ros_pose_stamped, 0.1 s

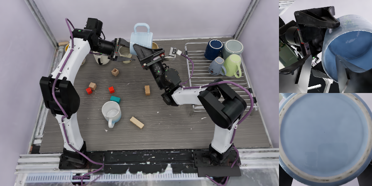R 390 29 319, 82 41 39, 44 -4 -90, 89. L 373 49 312, 0 -90 -43, 79 -27 56, 42. Camera -178 0 942, 50 3 -87, -1 -100 -5
right_pose: {position: {x: 0.3900, y: 0.0288, z: 0.3185}, orientation: {x: -0.499, y: 0.235, z: -0.518, w: 0.654}}
right_gripper: {position: 0.0892}
left_pose: {position: {x: 0.3727, y: 0.0487, z: 0.3117}, orientation: {x: 0.760, y: 0.370, z: -0.234, w: 0.480}}
left_gripper: {position: 0.0421}

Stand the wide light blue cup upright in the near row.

right_pose: {position: {x: 0.3899, y: 0.0288, z: 0.3186}, orientation: {x: -0.499, y: 0.235, z: -0.518, w: 0.654}}
right_gripper: {position: 0.0488}
left_pose: {position: {x: 0.3789, y: 0.0460, z: 0.3033}, orientation: {x: 0.760, y: 0.380, z: -0.220, w: 0.478}}
left_gripper: {position: 0.0425}
